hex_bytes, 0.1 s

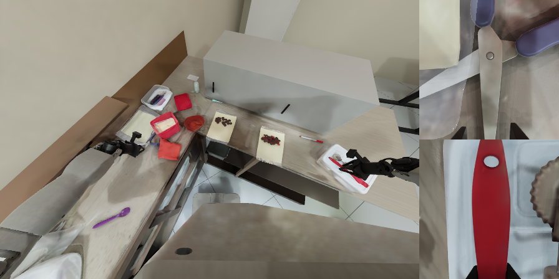R 735 662 137, -15 97 21, 79 -1 61, 14. L -450 712 274, 13 93 35, 91 3 -42, 27. Base. Camera 741, -1 90 43, 100 1 0

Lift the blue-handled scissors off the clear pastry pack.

8027F880B800800800FFF80F80783D80D8257F3B36800800800
